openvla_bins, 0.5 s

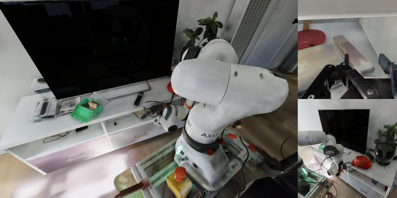R 63 65 1158, -26 -40 88, 96 -18 21, 61. Camera 898, 0 -73 -68

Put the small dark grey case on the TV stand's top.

128 128 129 128 128 128 180
